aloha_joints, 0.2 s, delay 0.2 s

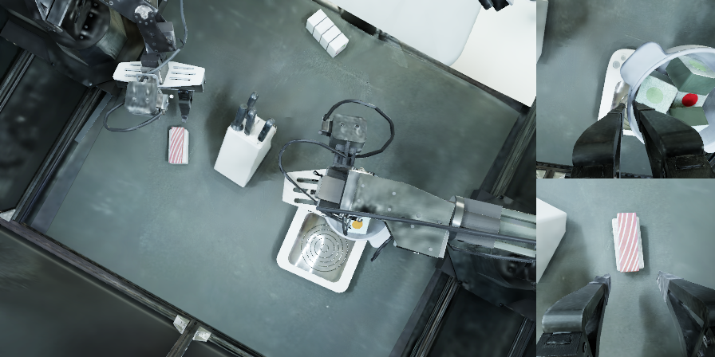R joints 8 -18 59 -45 48 106, 77 -234 80, 50 22 -84, 41 -91 0, 44. L joints 13 7 8 -2 75 82, 88 98 158, -3 0 -100, -36 93 1, 4. Camera 148 22 784, -7 -4 -100, -47 88 0
[0.231, 0.114, 0.139, -0.036, 1.310, 1.428, 0.06, 0.137, -0.314, 1.030, -0.789, 0.836, 1.845, 0.70]

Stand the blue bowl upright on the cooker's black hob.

[0.391, 0.162, 0.131, -0.042, 1.267, 1.585, 0.00, 0.130, -0.315, 1.031, -0.794, 0.837, 1.844, 0.68]
